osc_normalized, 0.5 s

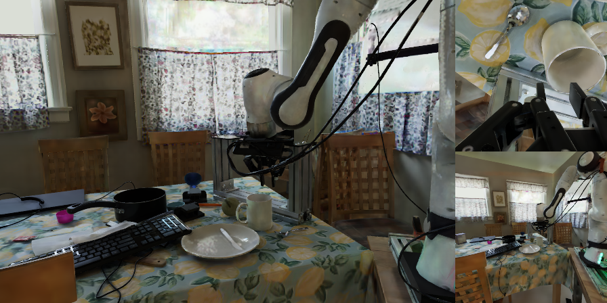R 428 -231 157, -3 -32 -95, 100 -9 0, 32. Camera 259 703 416, 30 -94 -17, -95 -30 -3

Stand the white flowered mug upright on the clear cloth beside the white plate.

[0.005, 0.000, 0.002, 0.001, -0.003, 0.001, 0.27]
